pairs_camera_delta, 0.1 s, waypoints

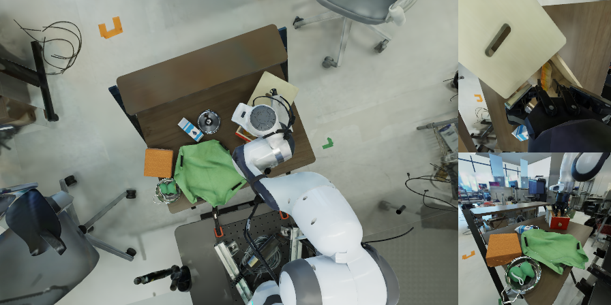R 104 -95 1069, 5 -1 100, 30 95 0, 36. Camera 1126, 0 -6 -100

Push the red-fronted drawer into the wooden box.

position x=-4 y=+3 z=-74 rotation rx=-0.3 ry=-0.1 rz=-0.1 grip=+1
